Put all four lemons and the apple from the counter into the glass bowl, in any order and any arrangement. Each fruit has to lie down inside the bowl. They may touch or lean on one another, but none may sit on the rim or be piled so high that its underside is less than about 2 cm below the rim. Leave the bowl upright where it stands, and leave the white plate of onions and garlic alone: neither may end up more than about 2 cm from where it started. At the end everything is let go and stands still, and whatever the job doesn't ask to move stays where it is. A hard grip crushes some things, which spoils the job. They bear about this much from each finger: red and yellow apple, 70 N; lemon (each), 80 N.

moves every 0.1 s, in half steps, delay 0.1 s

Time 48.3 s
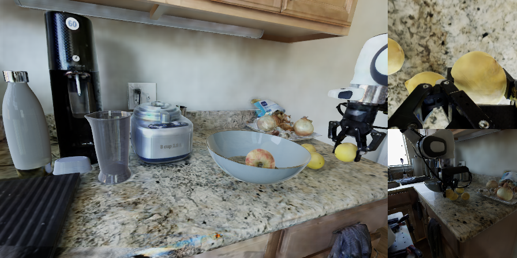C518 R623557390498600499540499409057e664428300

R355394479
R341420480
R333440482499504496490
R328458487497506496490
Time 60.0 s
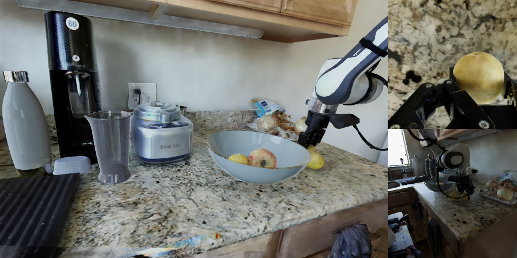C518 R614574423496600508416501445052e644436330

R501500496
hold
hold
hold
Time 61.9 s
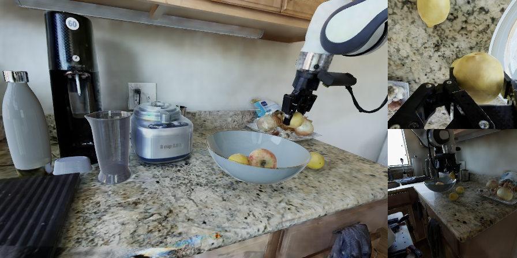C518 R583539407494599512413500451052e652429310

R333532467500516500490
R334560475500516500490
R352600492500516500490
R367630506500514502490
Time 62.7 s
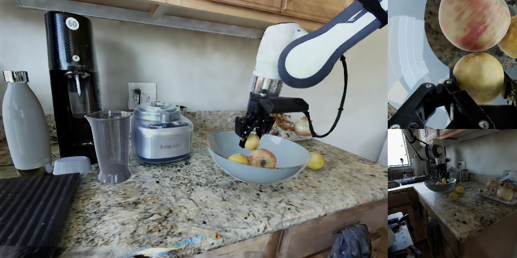C518 R548560397494599513409500458052e633437322

R474542523
R478524521
R481514518500506502520
R483510516500506502520
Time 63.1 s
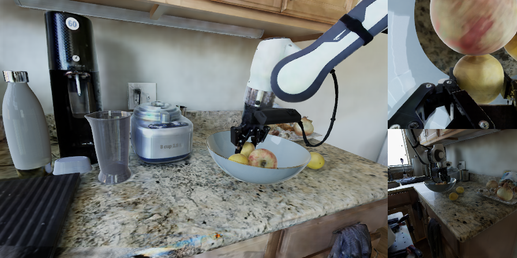C518 R547566398494599513409500458052e629440326

R485510515500506502520
R485512515500504502512
R486514511
R489514506
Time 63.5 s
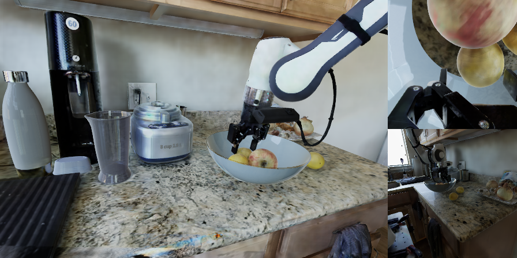C518 R546566400493599514409500460072e629440327

R492510502
R496504499
hold
R502496498
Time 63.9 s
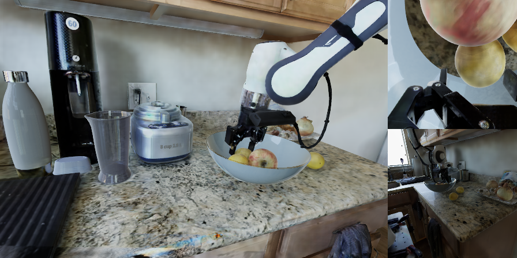C518 R544568400493599514408500460072e627442328

R504496497
R504496497
R504496497
R504496497
R504496497
R504496497
R504496497
R505476493
R506458491
R526422485
R549394478
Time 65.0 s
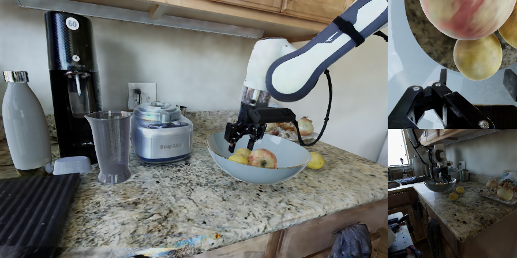C518 R544564401492599515408499461072e629440327

R591388478495498495516
R630396479491498494516
R664424482488498492513
R680450485488498492500
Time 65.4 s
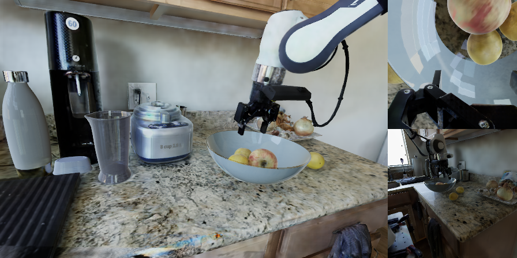C518 R554548400493599513408499462087e638434319

R685476486486496492500
R683492487486496492500
R675504488487496494500
R669508489487496494500
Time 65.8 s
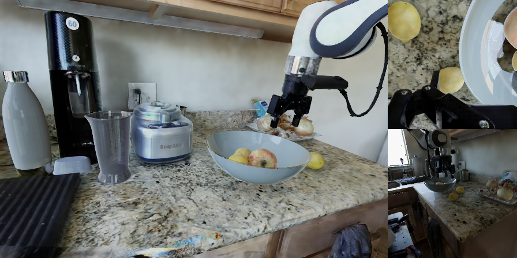C518 R580544402497600507407500462088e649430311

R649536489489496494500
R630562489489496496500
R591574488491494498500
R560574492496494499500
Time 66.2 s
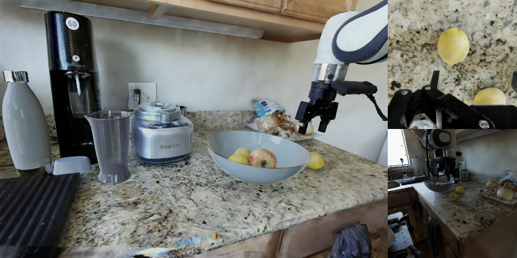C518 R603549401500600501407500462088e655429308

R530550498
R511530502
R501514506
R500506508
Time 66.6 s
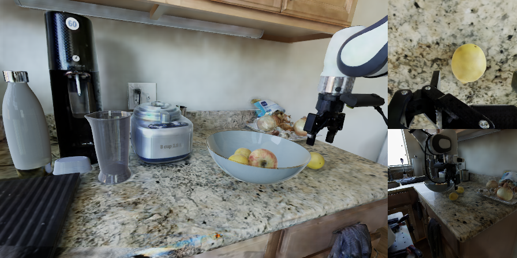C518 R608556400500600499408500462088e655429309

R500504508
R500504508
R501506506
R501506504
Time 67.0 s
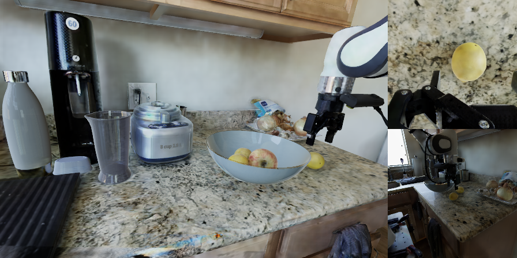C518 R608556400500600500408500461088e655429310

R500504502
hold
hold
hold
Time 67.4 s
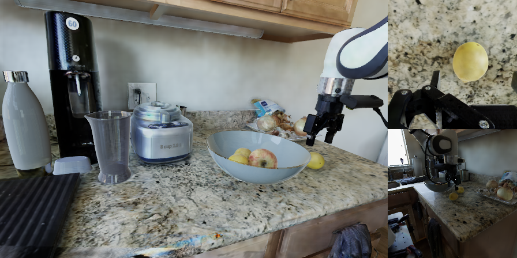C518 R608557401500600500408500460088e655429310

hold
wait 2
R500522502
R498546502
R500576502
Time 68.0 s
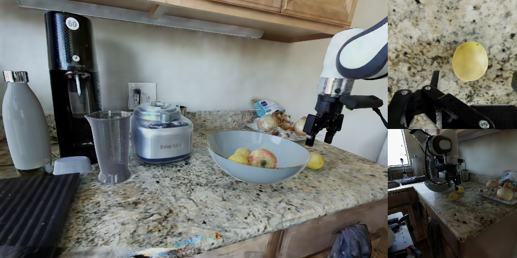C518 R608558401500600500408500460088e654429311

R500596500
R502590498
R502576498
R500546500
